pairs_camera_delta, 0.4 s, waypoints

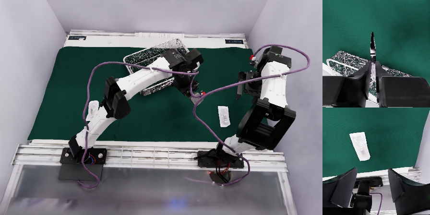R 368 -39 831, 3 28 96, 98 18 -8, 64. L 103 -90 890, 32 42 85, -74 67 -5, 9. Camera 869, 0 -45 -89

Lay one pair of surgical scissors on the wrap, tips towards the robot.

R: rotation rx=-0.1 ry=+0.0 rz=+0.0 grip=-1 | L: position x=+29 y=+47 z=-16 rotation rx=-0.2 ry=+12.3 rz=+22.1 grip=-9
